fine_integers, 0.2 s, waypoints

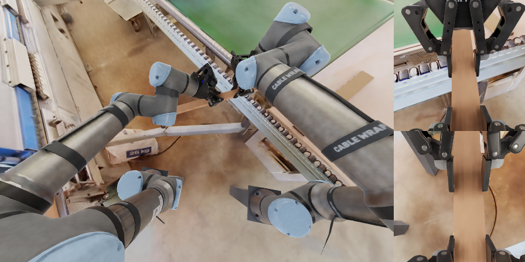R 481 -78 250, -14 32 -94, 91 42 0, 36. L 448 -10 257, 30 -65 -70, -90 -43 0, 35. Camera 80 -4 773, 33 13 -94, 16 -98 -8
48072,-7794,25013,-15261,-23870,-2763,3587,44803,-984,25724,21679,-13727,9095,3545

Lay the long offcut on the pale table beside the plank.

48072,-7794,25013,-15243,-23885,-2763,1291,44805,-986,25729,21678,-13727,9096,7550
